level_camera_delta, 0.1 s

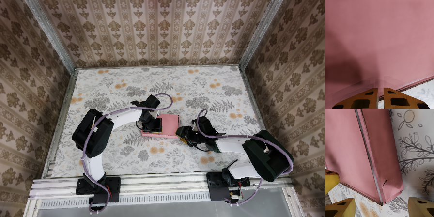R 100 899 374, -69 65 31, 59 76 -28, 45. L -10 891 400, 42 91 -6, 90 -42 -8, 0. Camera 935, 1 86 52, 100 -1 0

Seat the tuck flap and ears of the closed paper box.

R500500500500500500501 L494517499501499503500
